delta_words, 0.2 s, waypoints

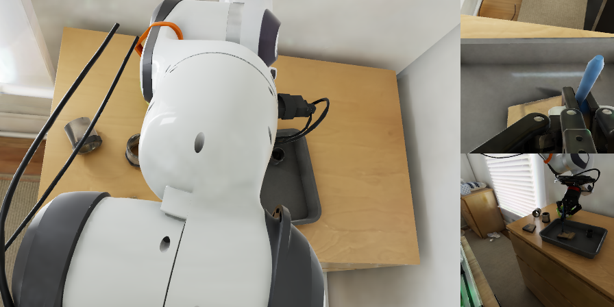R 183 750 210, 11 69 -72, -99 0 -15, 7. Camera 850, 22 93 31, 97 -23 0

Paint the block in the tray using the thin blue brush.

R right 21 down 1 away 2 tipaway 0 close 7
